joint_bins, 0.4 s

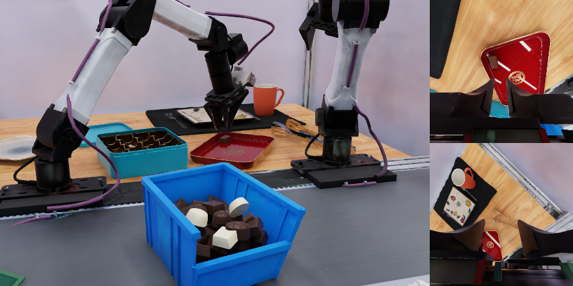R joints -17 65 73 -57 10 31, 266 -401 258, 56 -37 -74, -71 -67 -21, 84. L joints -58 129 108 -49 -1 -7, 253 -111 60, 19 -29 -94, -79 -62 3, 30. Camera -860 203 354, 93 -24 -29, -25 -97 0

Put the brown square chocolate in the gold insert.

128 128 128 128 128 128 255 128 143 146 124 124 118 88
